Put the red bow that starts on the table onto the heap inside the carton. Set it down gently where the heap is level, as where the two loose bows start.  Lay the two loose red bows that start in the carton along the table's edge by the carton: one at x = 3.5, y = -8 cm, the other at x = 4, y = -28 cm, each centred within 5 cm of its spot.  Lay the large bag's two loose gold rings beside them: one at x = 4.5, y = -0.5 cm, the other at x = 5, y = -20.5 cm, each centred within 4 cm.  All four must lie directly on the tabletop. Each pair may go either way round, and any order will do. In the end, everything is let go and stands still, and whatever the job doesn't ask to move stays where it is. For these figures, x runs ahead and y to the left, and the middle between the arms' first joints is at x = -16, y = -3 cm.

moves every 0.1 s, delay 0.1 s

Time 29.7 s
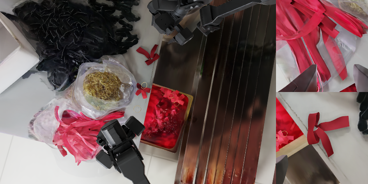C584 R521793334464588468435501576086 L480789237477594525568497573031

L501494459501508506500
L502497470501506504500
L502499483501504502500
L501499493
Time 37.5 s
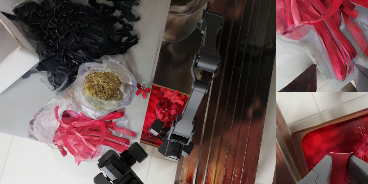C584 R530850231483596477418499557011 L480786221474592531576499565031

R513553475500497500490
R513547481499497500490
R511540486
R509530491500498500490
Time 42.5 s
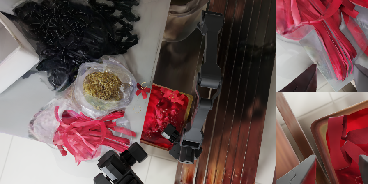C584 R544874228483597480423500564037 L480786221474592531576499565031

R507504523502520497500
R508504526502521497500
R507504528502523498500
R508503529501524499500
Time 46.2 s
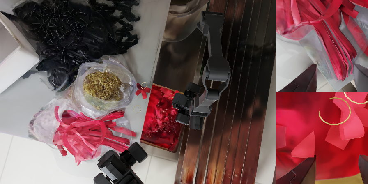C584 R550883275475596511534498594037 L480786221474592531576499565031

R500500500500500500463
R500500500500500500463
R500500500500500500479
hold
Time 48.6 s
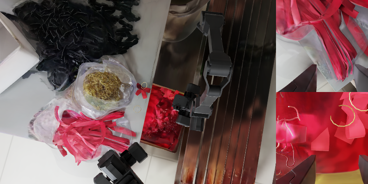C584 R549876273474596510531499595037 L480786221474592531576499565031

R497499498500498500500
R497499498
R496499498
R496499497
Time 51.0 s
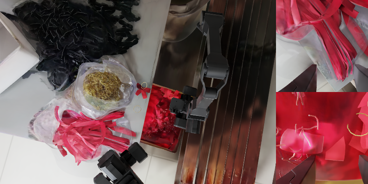C584 R547878271474596509527498596037 L480786221474592531576499565031

R499504500
R499504500
R498504501
R498504501
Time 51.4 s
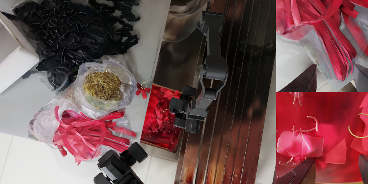C584 R546880271474596509528498596037 L480786221474592531576499565031

R499504500
R499504500
R499504500
R499504500
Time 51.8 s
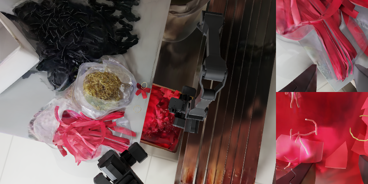C584 R546881271474596509528498596037 L480786221474592531576499565031

R499505500
R498504500
R499502500
hold
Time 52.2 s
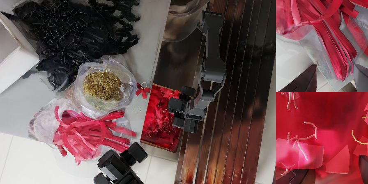C584 R545883271474596509528498596037 L480786221474592531576499565031

hold
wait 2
R500500500500499500463
R500500500500499500463
R500500500500500500478
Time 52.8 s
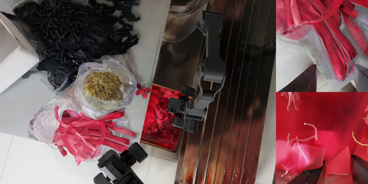C584 R545883271474596509527498596015 L480786221474592531576499565031

R500500500500500500492
R500500500500500500492
R500500500500500500492
R504498502
R508497502
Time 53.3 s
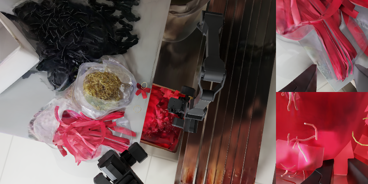C584 R545883271474596509527498596008 L480786221474592531576499565031

R509497502
R509495502
R511494504
R507495503
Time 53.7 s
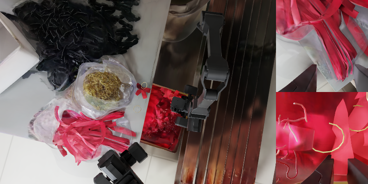C584 R549881272473596509527498596008 L480786221474592531576499565031

R506493502
R506490503
R508488503
R508489503
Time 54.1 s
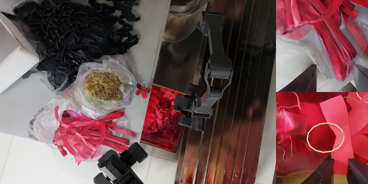C584 R551878273473596508527499596008 L480786221474592531576499565031

R505494502
R502498501
hold
hold
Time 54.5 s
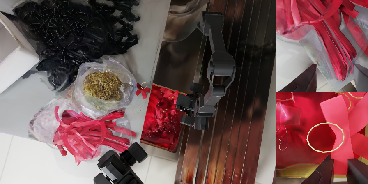C584 R553876274473596509527498596008 L480786221474592531576499565031

R498496500
R491482499500499499492
R483466500500497499492
R475451504500496499492
R471441510500496499492
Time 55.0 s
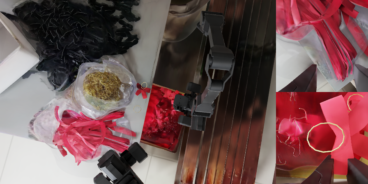C584 R549867273474596508525499597008 L480786221474592531576499565031

R469436517501495499492
R470434524501495500492
R473438531500495500492
R479445534500495500492
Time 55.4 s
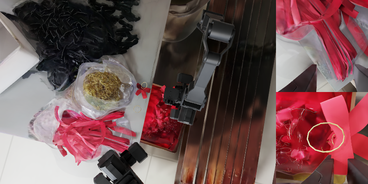C584 R537841281475596507519498598008 L480786221474592531576499565031

R484455533500496500492
R490467527501497500492
R495481517
R499492507
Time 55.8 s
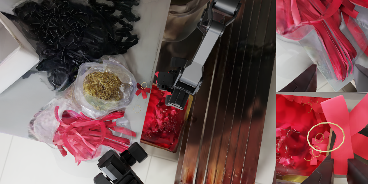C584 R531825292474596506514497599008 L480786221474592531576499565031

R500498501
hold
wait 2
R496500505
R487498517
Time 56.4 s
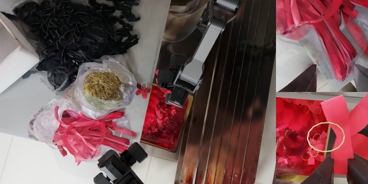C584 R531824293474596506514497599008 L480786221474592531576499565031

R478498535499499499492
R474498550
R475498557
R481499559500500501492
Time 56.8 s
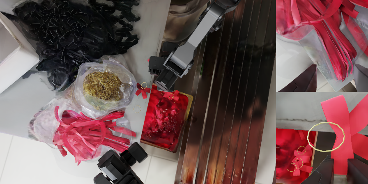C584 R522823308475597505514498599008 L480786221474592531576499565031

R488501555
R494503543500500502492
R497502527
R499501510
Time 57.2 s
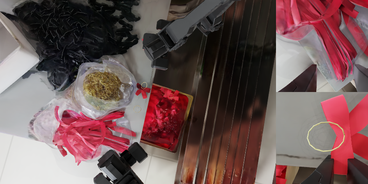C584 R518823328474596505514498599008 L480786221474592531576499565031

R500500502
hold
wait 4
R500504500
R500508500
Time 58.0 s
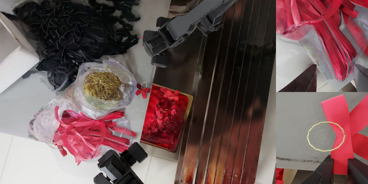C584 R518823329473596505514499599008 L480786221474592531576499565031

R500510500
R501510500
R500507500
R500506501
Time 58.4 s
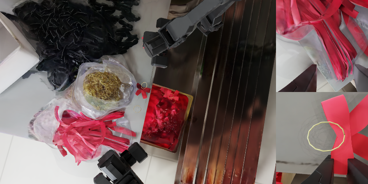C584 R518827329473596505514499599008 L480786221474592531576499565031

R500506500
R500506500
R500504500
hold
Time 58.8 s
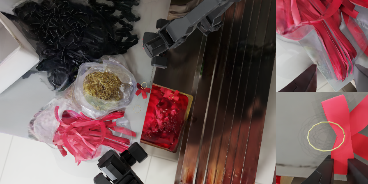C584 R518829329473596505514499599008 L480786221474592531576499565031

R500501500500500500524
R500500500500500500524
R501500500500500500521
hold
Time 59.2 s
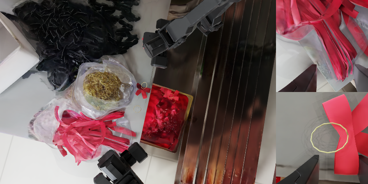C584 R518829329473596505514499599032 L480786221474592531576499565031

hold
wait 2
R499494500
R499487500
R500484500
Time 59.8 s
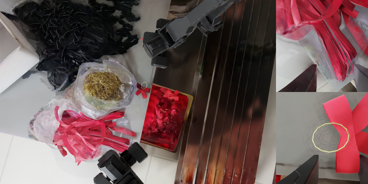C584 R518828329473596505514499599032 L480786221474592531576499565031

R500487500
R500494500
R500498499
hold
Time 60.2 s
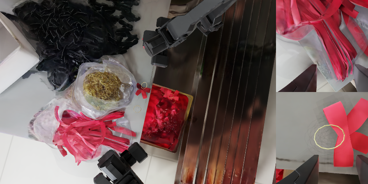C584 R518824329473596505514499599032 L480786221474592531576499565031

hold
R499499499
R494496496501498499500
R488492492500496499500
R482488488500494499500
R477485485500493499500
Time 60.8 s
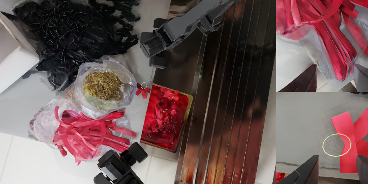C584 R514821327474596504511499599032 L480786221474592531576499565031

R472483481500492499500
R469482479500491499500
R466483477500489499500
R463484476500489499500
